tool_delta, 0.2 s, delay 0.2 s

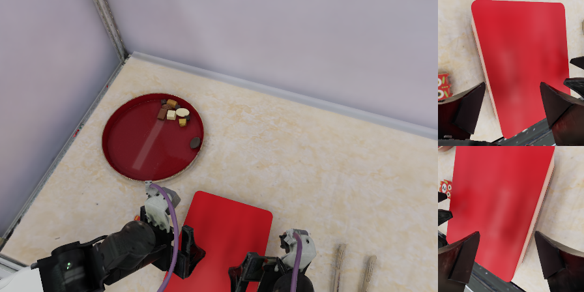R 69 653 39, -31 66 68, 90 44 -1, 89. L -77 648 95, 61 65 46, 79 -42 -45, 88. Camera 750, 0 89 46, 100 0 0

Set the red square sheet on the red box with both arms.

R542503435489507504501 L534493434506503497501
